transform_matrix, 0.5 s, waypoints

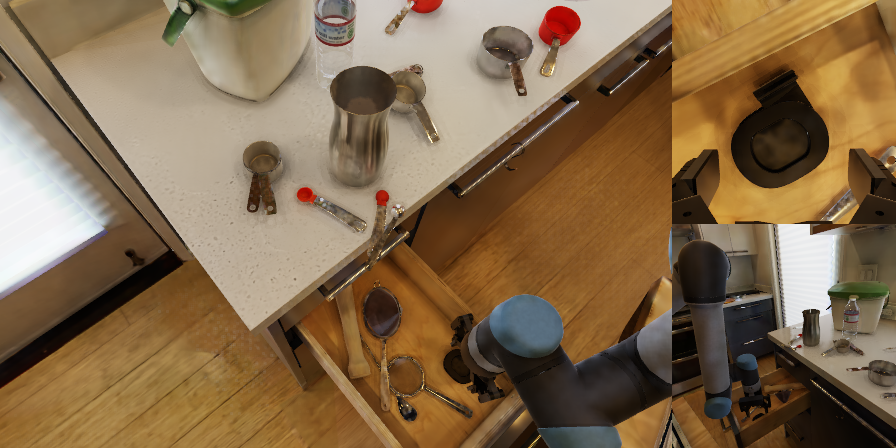R 437 4 -255, 0 0 -100, -90 43 0, 71. Camera 488 268 552, 35 -29 -89, -64 -77 0
matrix: -0.430 -0.903 -0.004 0.437 -0.903 0.430 0.002 0.004 0.000 0.005 -1.000 -0.255; gripper: 0.071

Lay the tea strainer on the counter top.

matrix: -0.859 -0.512 -0.002 0.441 -0.512 0.859 -0.001 0.055 0.002 0.000 -1.000 -0.249
